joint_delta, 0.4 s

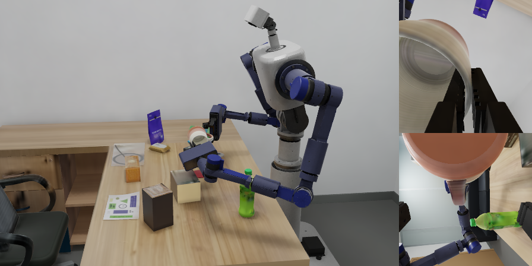R joints -100 98 81 -128 66 72 14, 307 -5 260, 32 94 -14, -4 -14 -99, 82. L joints 58 79 -62 -90 -108 53 -115, 407 86 241, 16 -98 10, 94 12 -31, 5. Camera 562 1773 913, -10 -93 -34, -99 11 0

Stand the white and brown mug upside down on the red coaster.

R494502494501502492500500 L500500500500500500500495
